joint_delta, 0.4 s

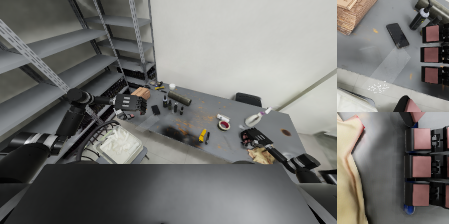R joints 93 -44 -81 -47 -39 -49 73, 435 -708 4, 29 84 -46, 73 -51 -46, 10, tips -20 94 158, -31 100 131, -34 119 106, -35 139 83. L joints 31 60 122 76 62 74 77, 548 237 271, -59 -42 -69, -72 66 21, 52, tips -23 -98 157, -27 -151 165, -32 -172 141, -32 -191 113. Torso joints 10. Base. Camera 113 -3 867, 61 -1 -79, 0 -100 1

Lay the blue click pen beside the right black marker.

R510502475496491451498499t500500500i500500500m501500500r500500500 L500500500500500500500499t500500500i500501500r500500500 B500500500
